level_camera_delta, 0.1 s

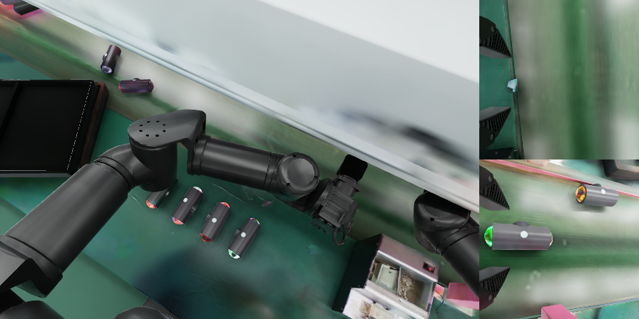R 529 704 141, 49 86 -10, -44 16 -88, 75. L 225 734 155, 11 99 6, 82 -6 -56, 65. Camera 780, 0 91 41, 100 0 0

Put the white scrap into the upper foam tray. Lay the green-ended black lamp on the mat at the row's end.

R508499498500502499501 L506501498500500501501
